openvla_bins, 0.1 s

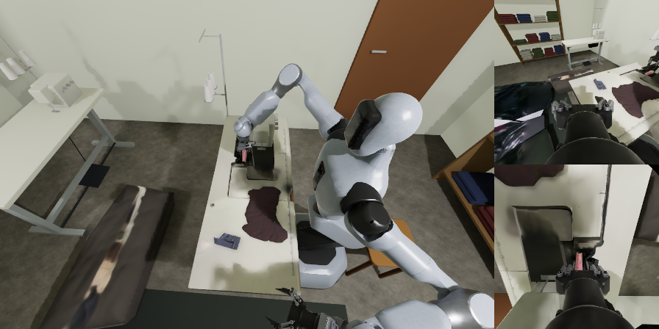R -24 -68 1385, -2 45 89, -100 -5 1, 39. L 86 483 722, -72 8 69, 44 -72 54, 90. Camera 1152, 0 -61 -80

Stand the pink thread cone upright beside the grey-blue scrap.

128 127 131 129 128 128 113 128 128 128 128 128 128 255
